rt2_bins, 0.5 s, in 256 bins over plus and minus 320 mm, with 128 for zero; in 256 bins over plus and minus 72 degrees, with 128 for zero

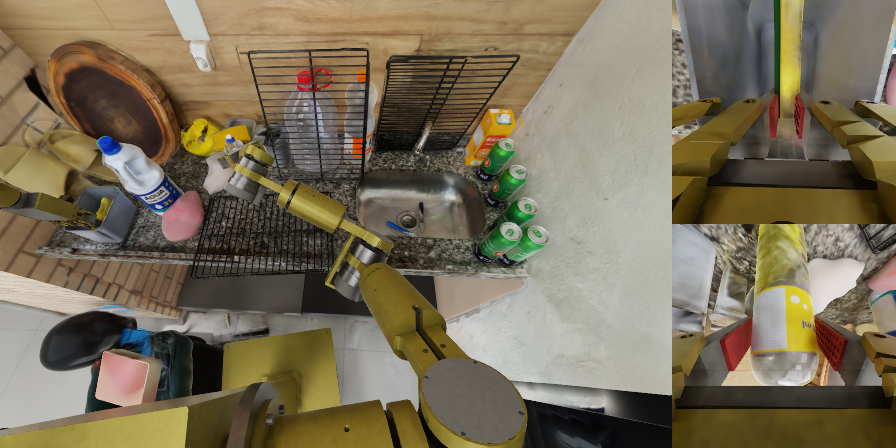R 720 -40 283, 67 37 -64, -49 87 0, 60. L 566 404 219, 19 -3 -98, -12 -99 0, 14. Base. Camera 94 -281 916, 46 -5 -88, -14 -99 -2

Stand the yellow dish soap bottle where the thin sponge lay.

0 128 128 129 128 128 128 114 128 128 126 128 128 128 134 128 128 128
